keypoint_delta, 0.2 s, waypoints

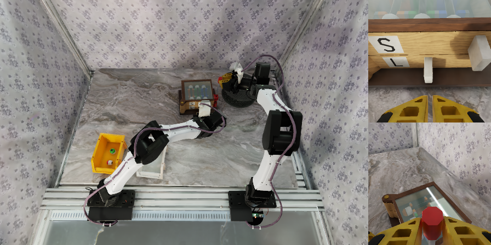R 175 729 633, -86 26 43, 44 -2 90, 16. L 87 891 547, -5 57 82, 100 1 6, 1. Camera 952, 0 87 49, 100 0 0

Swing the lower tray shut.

R500509499507501513493503486 L500500500505500500496500500
